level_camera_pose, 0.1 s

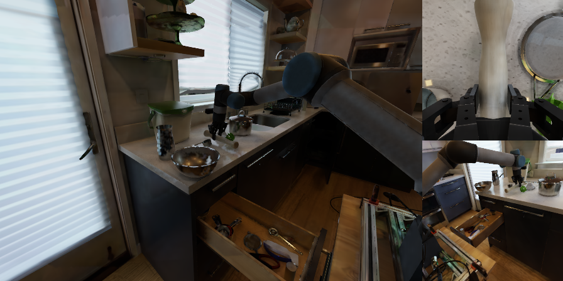R 36 324 975, -8 99 11, 79 0 61, 33. Camera 367, 0 34 94, 100 -1 0
R509581494492599511579500561033

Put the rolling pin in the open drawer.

R509579494491599511579500561000
